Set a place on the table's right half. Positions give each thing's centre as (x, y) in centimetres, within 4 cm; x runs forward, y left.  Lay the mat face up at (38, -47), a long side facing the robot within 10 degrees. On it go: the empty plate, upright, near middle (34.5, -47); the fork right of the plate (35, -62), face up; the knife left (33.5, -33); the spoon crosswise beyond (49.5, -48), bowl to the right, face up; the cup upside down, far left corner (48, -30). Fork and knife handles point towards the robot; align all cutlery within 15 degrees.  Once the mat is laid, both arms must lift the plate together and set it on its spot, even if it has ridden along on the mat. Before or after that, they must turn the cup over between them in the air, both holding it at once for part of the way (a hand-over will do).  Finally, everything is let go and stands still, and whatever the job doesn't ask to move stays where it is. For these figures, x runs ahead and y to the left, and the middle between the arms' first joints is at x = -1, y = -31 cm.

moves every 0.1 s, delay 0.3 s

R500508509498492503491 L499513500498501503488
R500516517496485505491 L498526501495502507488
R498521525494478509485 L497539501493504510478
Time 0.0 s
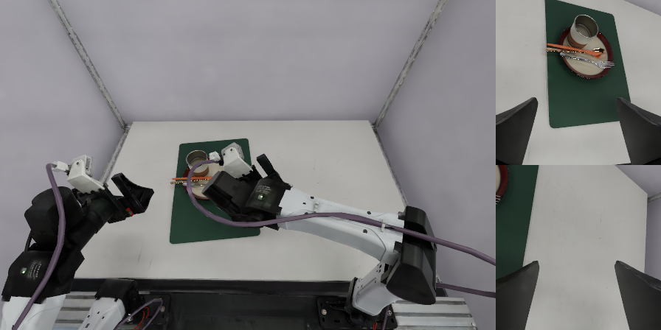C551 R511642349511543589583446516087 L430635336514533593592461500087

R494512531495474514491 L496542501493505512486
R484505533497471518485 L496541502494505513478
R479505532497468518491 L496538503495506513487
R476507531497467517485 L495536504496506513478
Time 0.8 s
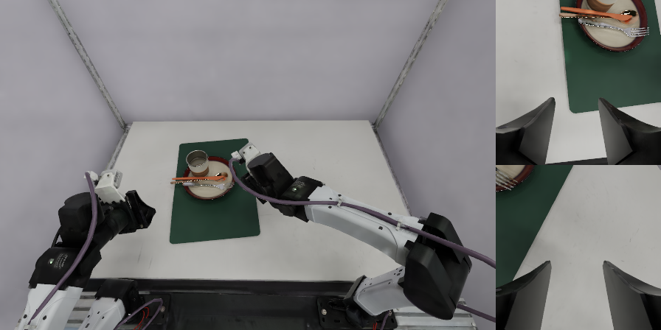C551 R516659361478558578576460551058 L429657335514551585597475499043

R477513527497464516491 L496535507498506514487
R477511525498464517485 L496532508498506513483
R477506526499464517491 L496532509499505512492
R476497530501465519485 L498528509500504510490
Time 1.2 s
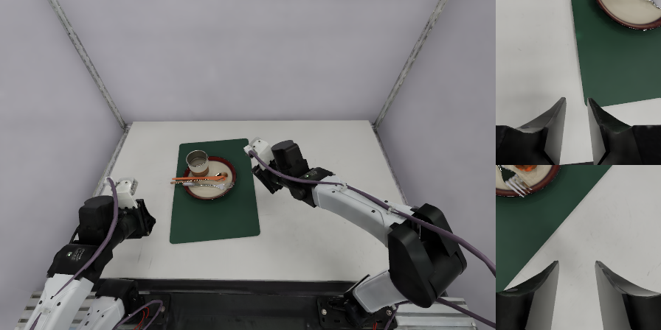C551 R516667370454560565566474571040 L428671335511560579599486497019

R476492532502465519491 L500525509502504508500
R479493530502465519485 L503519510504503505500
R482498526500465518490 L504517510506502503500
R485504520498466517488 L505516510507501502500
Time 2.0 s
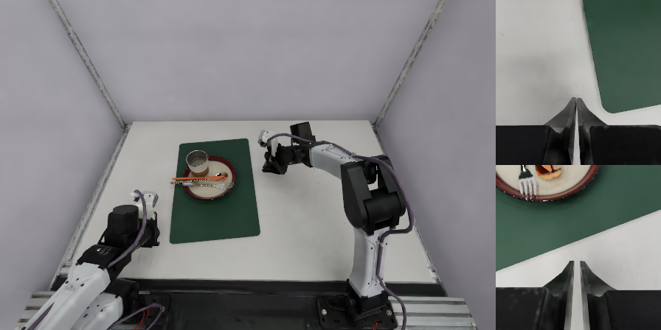C551 R513682390417552522524497597007 L428692335508568573600499491000

R486517492499488509500 L503502510507499499500
R487512494501493508500 L502501508506499499500
R489501498502495508500 L501502504503499499500
R490501499502496508500 L501503503
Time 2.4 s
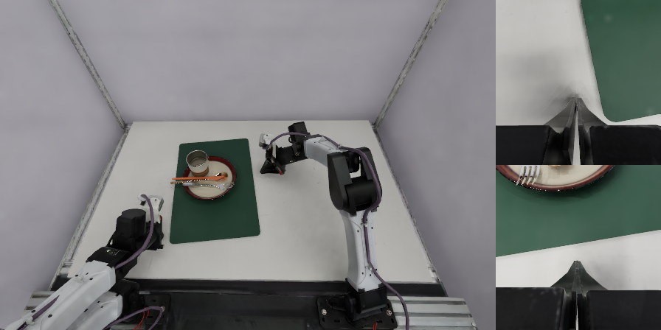C551 R511692392412547504506503600000 L429697336507568573599500490000

R490505497501496507500 L501503502
R490508496500496506500 L501504502
R491509495500496506500 L501505500
R491506495500497506500 L501505499
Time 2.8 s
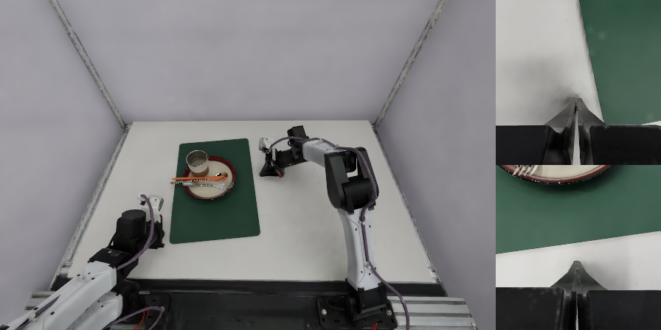C551 R511695392411546503504502600000 L429697338508565575599500490000

R492509494499497505500 L500507498
R493512494498497504500 L500508497
R494515493497497503500 L500510497
R494516493497498503500 L500511496
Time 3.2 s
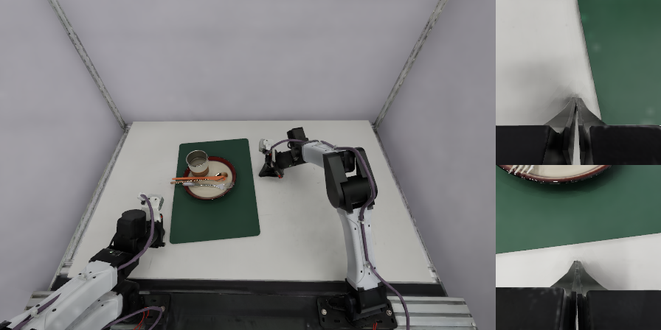C551 R510696393410544503503500600000 L429697339508564577599500490000

R495516492496498502500 L500511494
R496516492496498501500 L499511493
R497516491495499501500 L499511491497499500500
R497516491495499500500 L499511491496499500500
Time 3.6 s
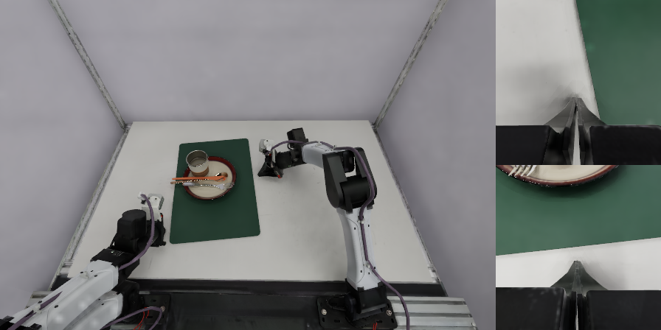C551 R509696393409542503502498600000 L429697340508562578600500490000

R497517491495499500500 L499511491496499500500
R498516491494499500500 L499511490495500501500
R499516491494499499500 L499511491496500501500
R500516491494500498500 L499511490496500501500
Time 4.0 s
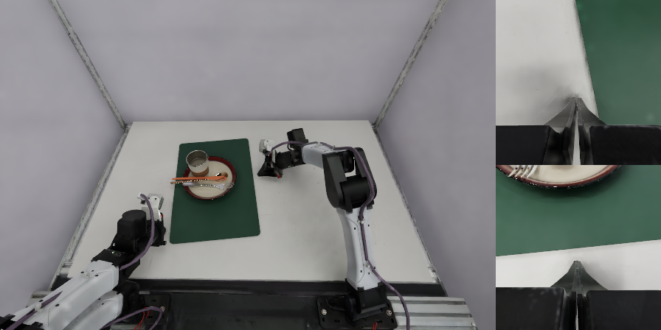C551 R509696394408540503502497600000 L429697340508561579600499490000

R501516492494500497500 L499511490495500501500
R501516492494501496500 L498511490495500501500
R502516492494501496500 L499511490494500501500
R502515493494501496500 L499511490494500501500
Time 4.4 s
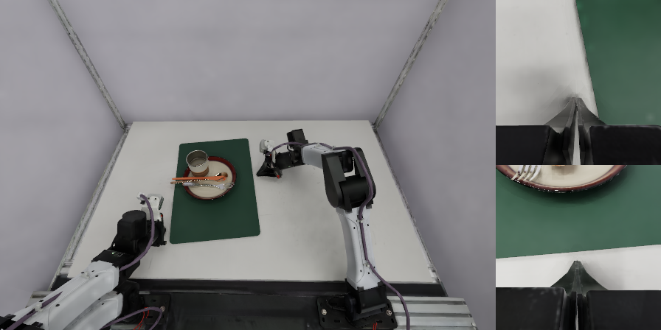C551 R508696393407537502500496600000 L429697341508560580600499491000

R502516492494501496500 L499510491495500501500
R502516492494501496500 L499510490495500501500
R502516492494501496500 L499510491495501501500
R502516492494501496500 L499509491495501501500
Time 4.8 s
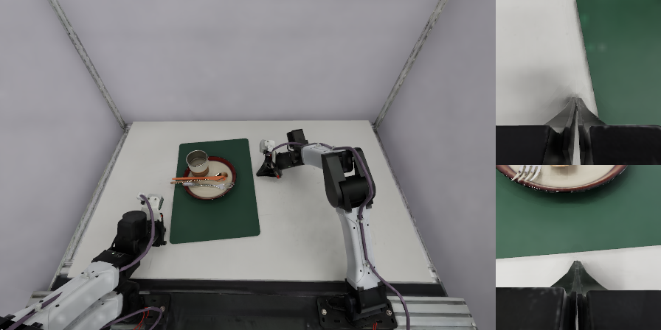C551 R508696393407537501500496600000 L429697341507560580600499491000

R502516492494501496500 L499509492495501501500
R502516492494501496500 L498509492495500501500
R502516492494501496500 L498509492495500501500
R502516492494501496500 L498509492495500501500
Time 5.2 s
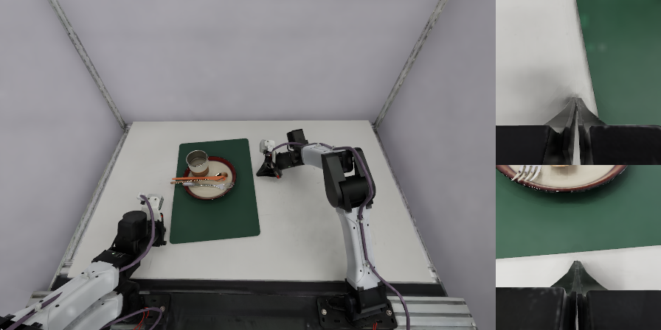C551 R508696393407537501500496600000 L429697341507560580600499492000

R502516492494501496500 L498509492495501501500
R502516492494501496500 L499509492495501501500
R502516492494501496500 L498509492495501501500
R502516492494501496500 L498509492495500501500
R502516492494501496500 L498509492495500501500
R502509494494501496500 L502506493496500501500
R503502496494501496500 L506502493496500501500
R503503500494501496500 L512502494496500501500
R504503504495501496500 L517502495496500500500
R505504508496501496500 L524502498497500498500
R506505511497501496500 L528502500497499497500
R506504513499501496500 L528502498497498496500
R500500500500500500500 L500500500500500500500
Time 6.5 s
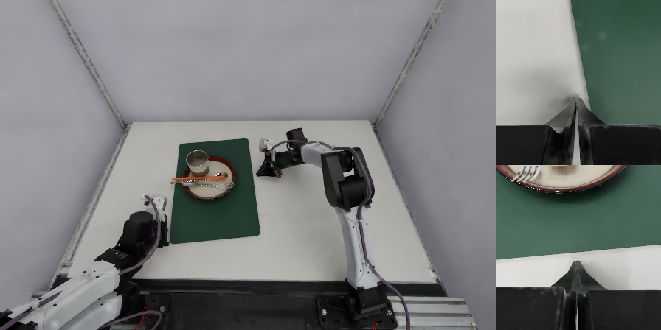C551 R508696394407538500500500600000 L432697340505560580600503492000

R500500500500500500500 L500500500500500500500
L499498501
hold
hold
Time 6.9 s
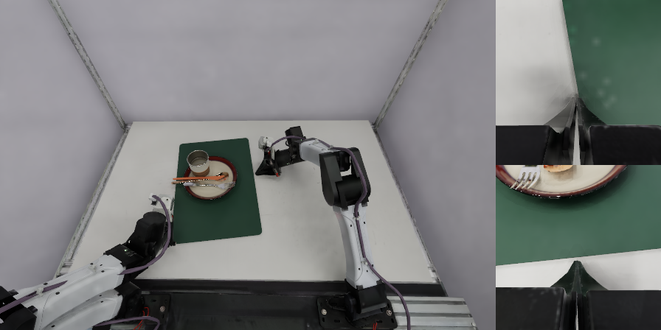C551 R507696395407536497498503600000 L435697340502560580600505494000

L500500500500500500500
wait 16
R501500500500500499500
R500500500
hold
hold
hold
hold
hold
R501502502 L504501499
R503503504500501498500 L508502499498500499500
R504504508501502496500 L515501498497500497500
R506505511501503493500 L520499499497500495500
R506505514501503493500 L526499496497499494500
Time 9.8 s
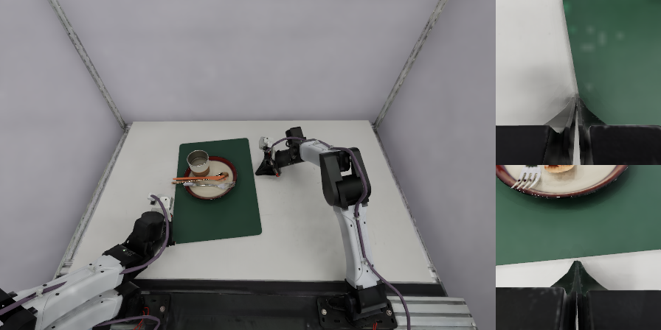C551 R507696395407536497498503600000 L435697340502560580600504494000

R506504516502503494500 L532499494497499492500
R506504519503503494500 L538499492498497491500
R507504520504503494500 L540499492499495490500
R507504522504504494500 L541499491503492490500
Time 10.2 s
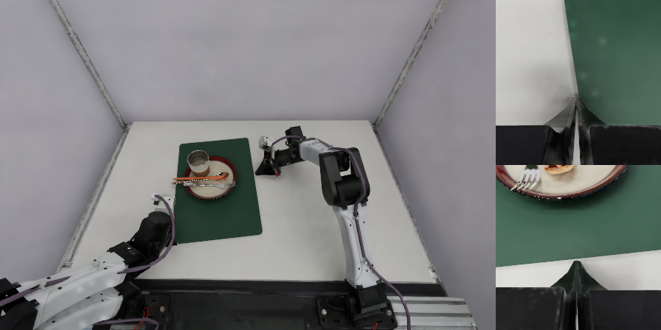C551 R507696395407536496498505600000 L437697340498560580600508497000

R507504522504504495500 L545498491507491488500
R507504521504505495500 L547498491512492486500
R506504520504505495500 L548498493515493484500
R506504520503506495500 L550498494517493482500
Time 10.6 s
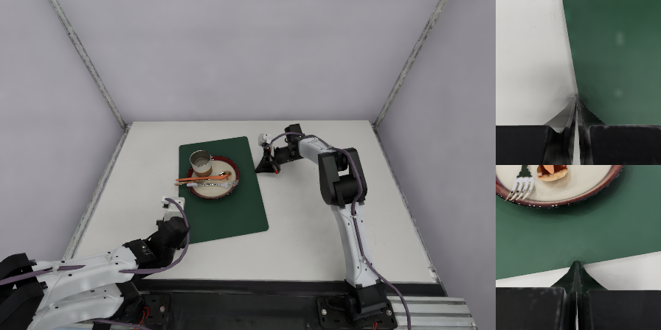C551 R507696398407536497499505600000 L442697337490558581599514502000

R506504522504507495500 L555498495517494480500
R505504524504508495500 L561499496512493477500
R505505526505509495500 L566501496507493474500
R505505528505510496500 L571502497502491469500
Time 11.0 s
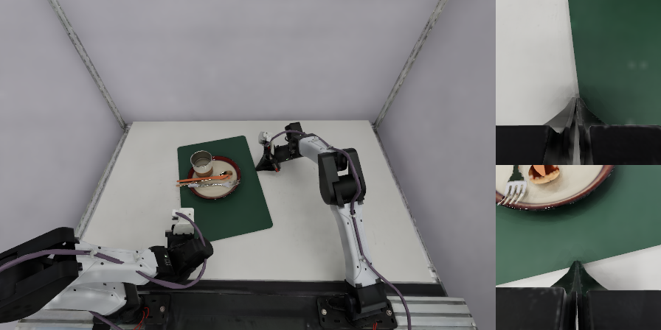C551 R507696400407537498501506600000 L446696334478540589596523513000

R504505527504510496500 L573503499501489467500
R503505525503510496500 L572503500501488467500
R501506522502509496500 L569503501501486468500
R500506520501509497500 L567503502500486468500
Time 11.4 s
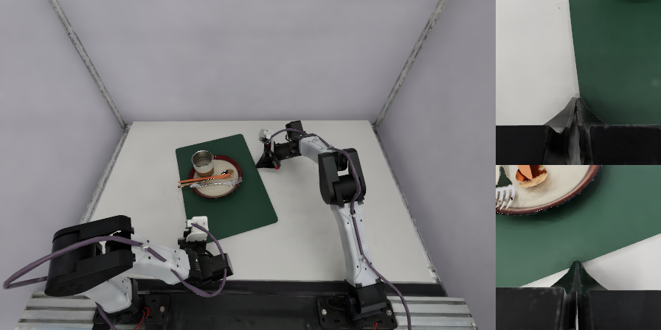C551 R508696405407538504506504600000 L453696333472530591594529519000

R499506519500509497500 L567503503499485467500
R499507518499509497500 L566504505498485467500
R498507517498509497500 L566504506497485467500
R497507516498508497500 L564504508498486469500
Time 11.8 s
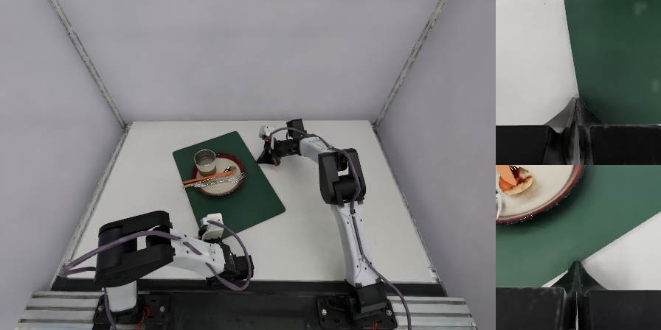C551 R508696410409539512513501599000 L463696333464532587592527528000

R497507514498507498500 L561504510500487470500
R497507511498505498500 L556504511502490473500
R497508508498504498500 L551504512504492474500
R497508505497503498500 L545504511505494475500
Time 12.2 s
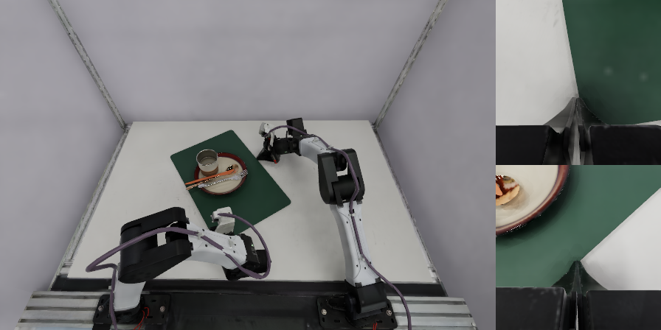C551 R508696415409539518519500598000 L471697333456541580590524537000

R497508502497503497500 L542504511506495475500
R499506503498502497500 L532504508507496475500
R502505505498502497500 L524503506507497476500
R503504506498502497500 L518502504507497476500
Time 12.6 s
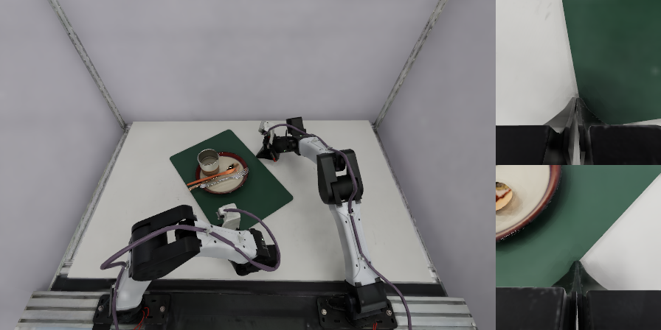C551 R508696417410538520522500598000 L475697333453544576588523541000

R504503506498502497500 L514502503506497477500
R506502506498502497500 L512502502505497480500
R507502506499502497500 L509502501503497484500
R508502506499502497500 L507502500502498487500
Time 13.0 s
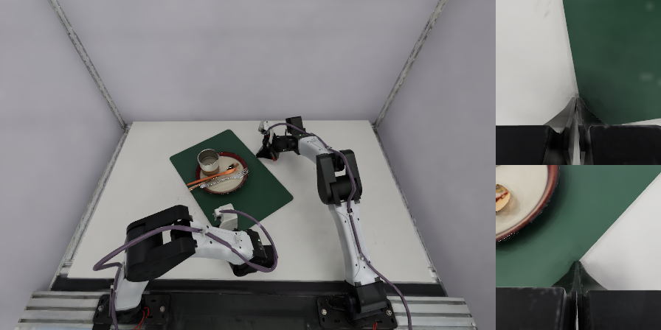C551 R508696418410538520522501598000 L475697333456545577589516542000

R508501506500502497500 L506501500502498488500
R509501507500502497500 L505501499501498490500
R510500508501502497500 L505500499500498490500
R510500508501502497500 L507500499500498490500
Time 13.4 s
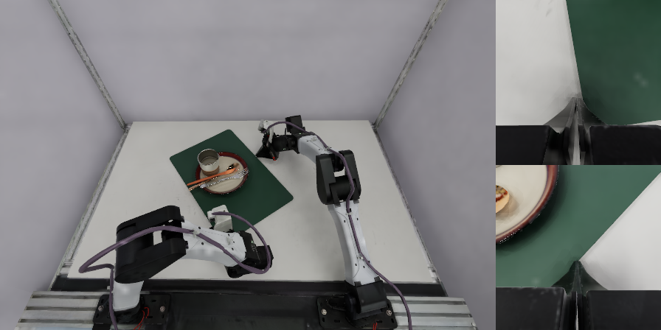C551 R508696418410539519522503598000 L473697333458545579590509543000

R510500508502502498500 L508501499500498490500
R509501507502502498500 L511501500500498490500
R508501507502503498500 L512500501500498491500
R507501507502502498500 L512500501500498491500
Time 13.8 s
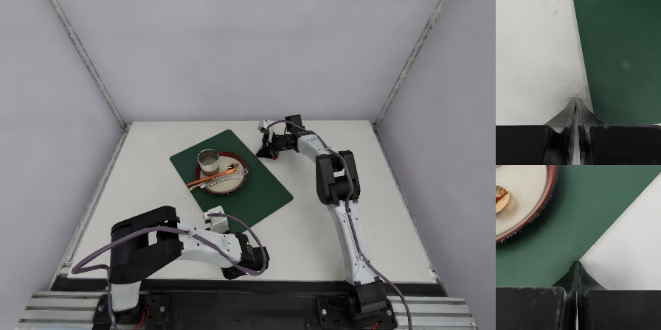C551 R508696418410540518521504598000 L471697332458545579590508543000

R507501507502502498500 L512500501500498491500
R507500506502502498500 L512500501500498491500
R506500506502502498500 L512500501501498491500
R506500506502502498500 L512500501501499492500
R506500506502502498500 L511500502501499493500
R506500505501502498500 L510499502501500494500
R506500505 L509499502501500495500
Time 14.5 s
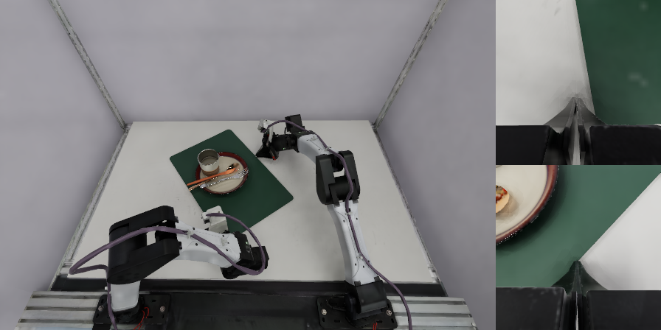C551 R508696418410539518521504598000 L471697332458547578589506544000

R506500504 L508499502501500497500
R505500504 L505499502
R505500503 L504499502
R505500503 L501500502
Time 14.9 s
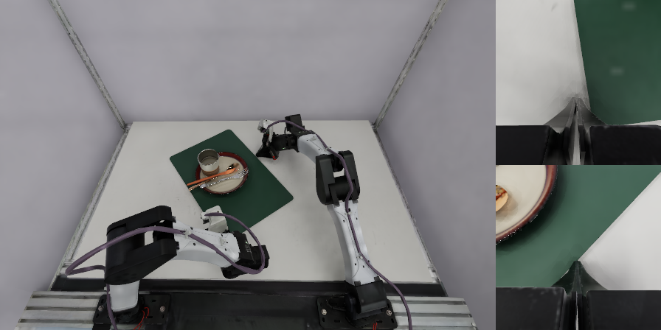C551 R508696419410540518521503598000 L472697331459549577589503545000

R504500503 L499500502
R504500502 L499499502
R504500502 L499499502
L499500502
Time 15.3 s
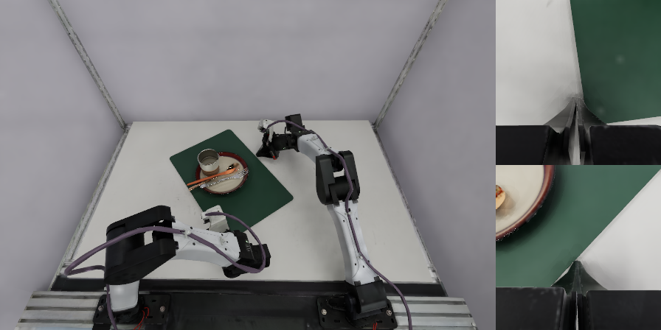C551 R508696419410540519522502598000 L474697331460550577589501546000

L498500501
L496500501501501503500
R499500498 L496500501501501503500
R499500497 L496500501501501503500
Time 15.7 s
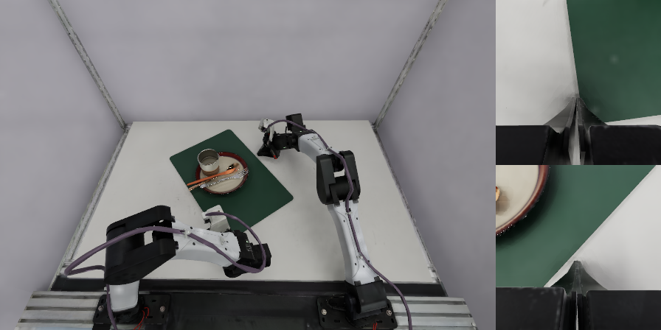C551 R509696420411541521523501597000 L475697332461550577589499545000

R499500498 L496500501501501503500
R499500498 L496500500
R499500498 L496500500
R499500498 L497500500
R499500498 L497500500
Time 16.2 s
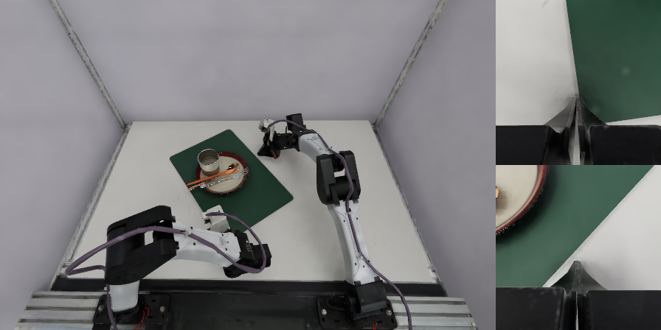C551 R509696420411541521523501597000 L475697332461550578589499545000

R501488499 L493485498500502502500
R504477501 L490470497500503501500
R508467499500502501500 L483459505501509501500
R509457497501504501500 L477449515501515501500
R507456488504505502500 L473454527502519501500
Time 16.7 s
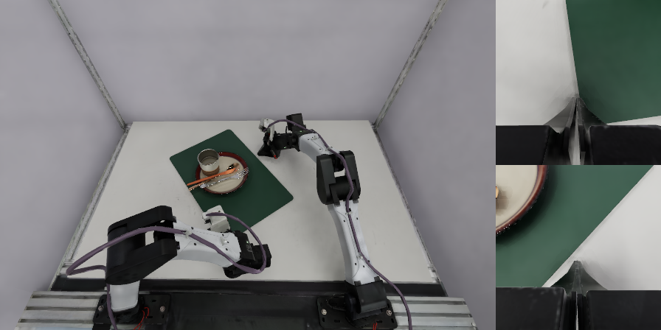C551 R510696420412542521524502597000 L475697332461549578589499545000

R509454481505506502500 L475463539503521501500
R508452478507506503500 L481473544504522502500
R501452489510504505500 L493481535504519502500
R499451491512503506500 L500482535503521500500
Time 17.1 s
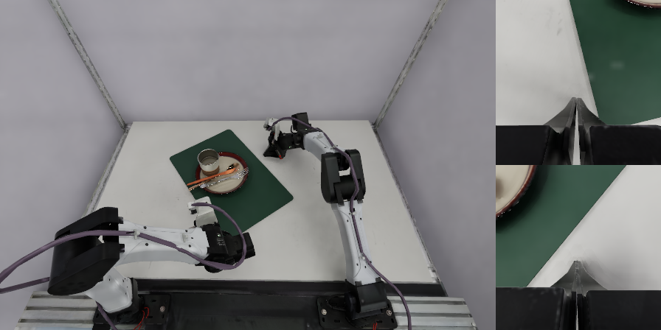C551 R516696418415547524530508595000 L466686335470551581594499535000

R500451489514503506500 L502481536503523498500
R503451482514504505500 L494481541503524497500
R501451487514502505500 L498478535504520496500
R501450489515503506500 L503476536505523496500
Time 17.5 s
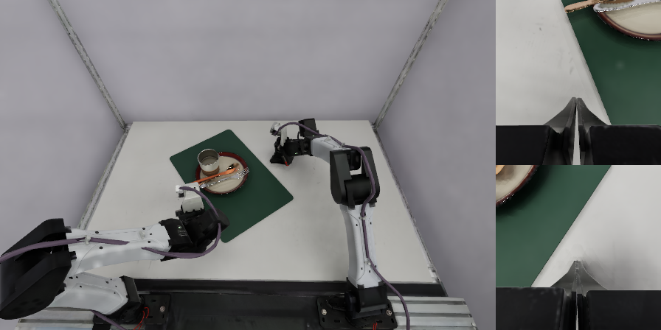C551 R522697410418550528538511592000 L458683345479549585597503522000

R501450490516503506500 L505476536505526496500
R503449484516503506500 L498477540505527495500
R501450489515502506500 L499476534506523495500
R501449492516502506500 L504475534508525495500
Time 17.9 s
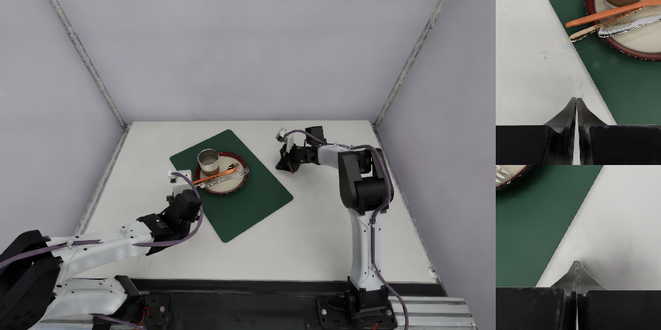C551 R528697402421551534545511589000 L451682355490551585599503510000

R501450491517502505500 L507474537508527495500
R504451484517503505500 L501474544509528495500
R500449491517501505500 L503473540509523495500
R501449493518502505500 L508470543511525495500
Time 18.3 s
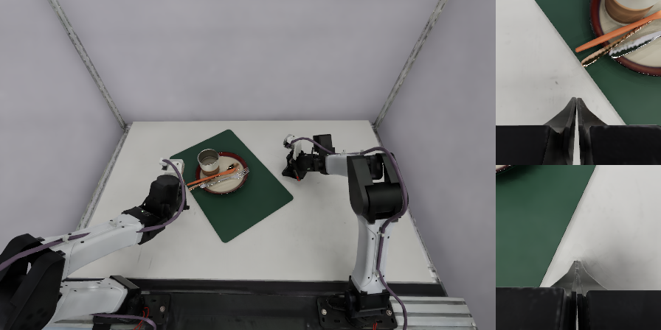C551 R533696394424552539552512585000 L445681364502553585600502496000

R501451493518502505500 L511469545512527495500
R504455484517503505500 L505471553512527495500
R501455490516501505500 L503472545512522495500
R497453493517501505500 L506472543513524496500
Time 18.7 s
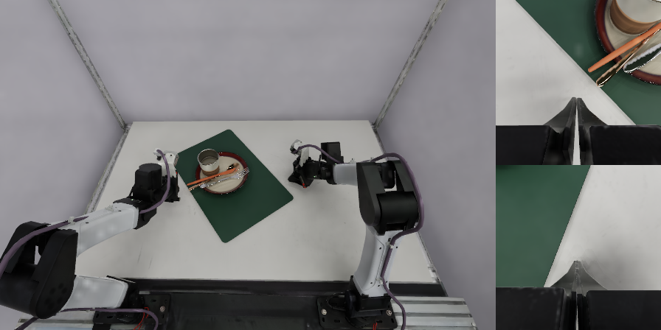C551 R538695386428553544557511581000 L439683373515555582598499482000

R494453492518502505500 L507472544513525496500
R494457483516503504500 L503472551514527496500
R492457489516501504500 L501473543513522496500
R487454491517501504500 L500476539512523497500
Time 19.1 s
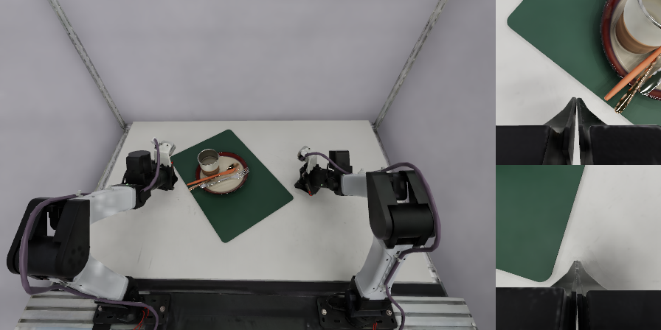C551 R543694378431553549563510577000 L436683384529555579595496468000

R483455490517502504500 L502477538511524497500
R479459480516503504500 L500478545510526497500
R478458486516501504500 L500480535508522497500
R477458489516501505500 L498483531507522497500
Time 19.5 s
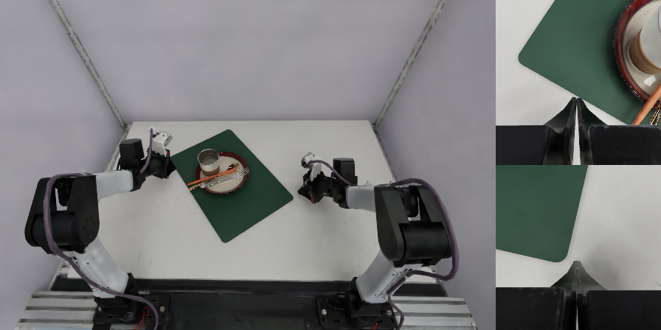C551 R545692371435553555568509572000 L432683397541551576589495455000

R478460491516502505500 L499484530506523497500
R477464484515503505500 L498484538507526497500
R477464489514501505500 L500485529506522497500
R479468497515501506500 L498488524505522496500
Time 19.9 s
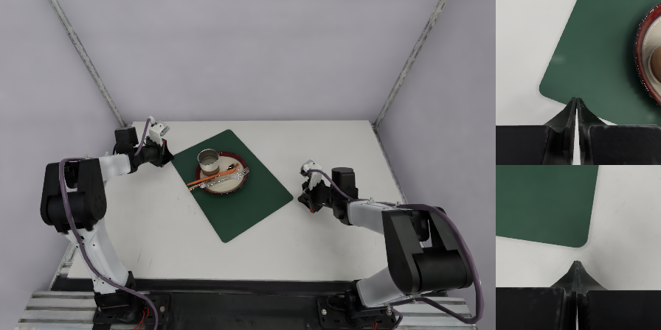C551 R543690362440554559573506568000 L428683410552548570581496442000

R481474503514501506500 L498489523504523496500
R481482500513500506500 L496487532505524496500
R479489505513498506500 L499498525505523496500
R479492513515497507500 L503509512502521495500
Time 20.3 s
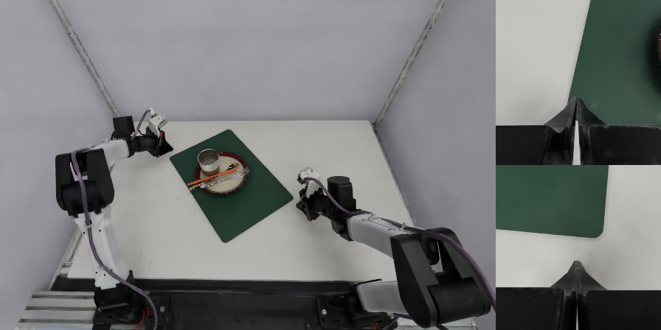C551 R541689356444554563576504564000 L425685422563547562572497430000

R479494517515496507500 L508517496500516494500
R480490517516495508500 L510515490501512494500
R500500500500500500500 L500500500500500500500
R500500500500500500500 L500500500500500500500
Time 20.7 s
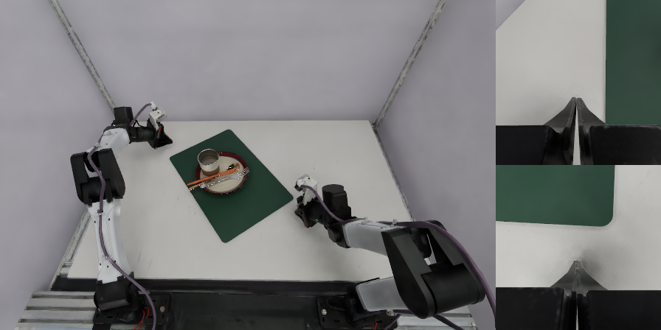C551 R540696354447556564579504562000 L422689433571546553560500420000

R503494493496500499500 L499493504
R500496491497499499500 L501491503
R498496492 L502491503503501499500
R496495494 L502491503503501499500
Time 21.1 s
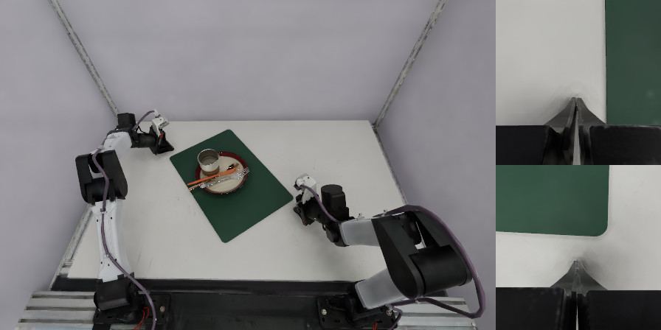C551 R540697357447553566579503561000 L421697431572549549559496419000

R495495495 L501491503
R495484495 L502480503
R495473495 L501468503
R494462496 L501457503
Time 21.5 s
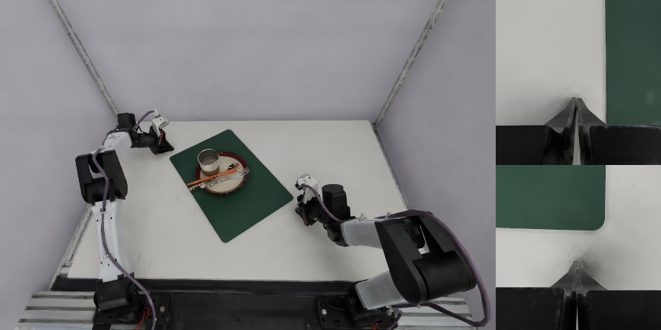C551 R541697356448555566580503560000 L421697431572549549559496419000

R492451503503497502500 L501449501
R489453511508496504500 L502458499
R488459514510496504500 L502469496
R488470512510496505500 L503475496
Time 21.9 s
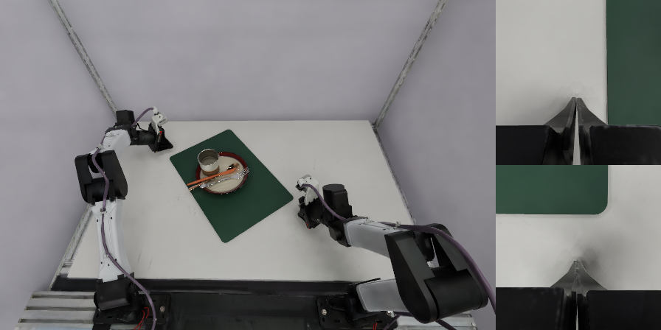C551 R543696352452562562581505558000 L421693432571549550559497419000

R488473512510496505500 L502476497
R486469516513495505500 L502475499503501499500
R486468518514495506500 L502475500503501499500
R486468518514496506500 L502475500503501499500
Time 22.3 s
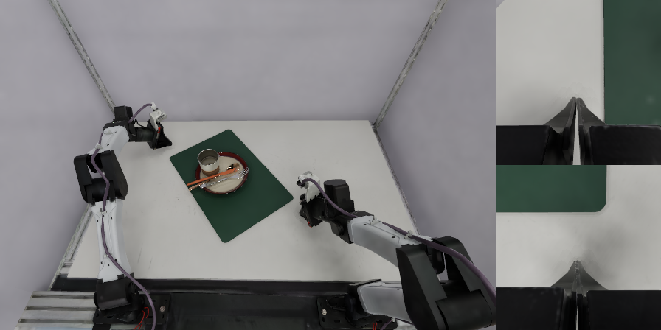C551 R544693351453565560582507558000 L421690432572550549559495419000

R487471517513496505500 L501475501504501499500
R490478513510497504500 L501478501504501499500
R493487508506497503500 L501484501503501499500
R495495503503498501500 L502493501
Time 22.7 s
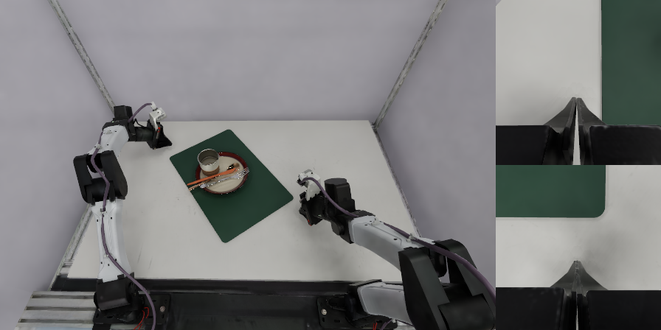C551 R543689352451561562581505558000 L421689431572550549559495419000

R498499501 L502501500
L502506498
R501502499 L501508498
R501503499 L501508499
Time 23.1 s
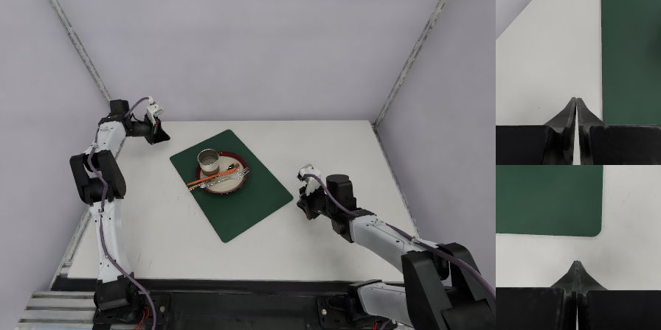C551 R541684355448555565579504561000 L421682432572548551559499419000

R501503499 L500508499
R501503499 L500508499
R501503499 L500508499
R501502499 L500507499
